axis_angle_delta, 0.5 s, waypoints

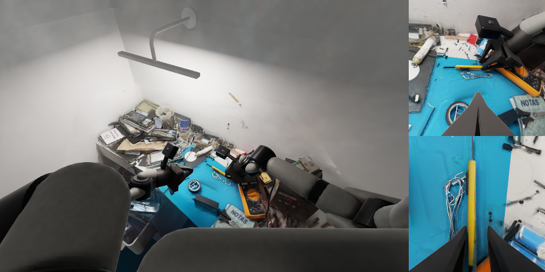R 486 -40 23, 27 35 -90, 81 -59 1, 23. L 426 113 137, 49 -76 -42, -71 -63 31, 0. Base. Camera 65 61 680, 70 0 -71, 1 -100 0

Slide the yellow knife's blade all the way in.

right position: -0.3 -0.1 -0.3; rotation: 0.33 0.81 0.48 0.7; gripper: 0.0
left position: 0.0 0.0 0.0
base: 0.0 0.0 0.0
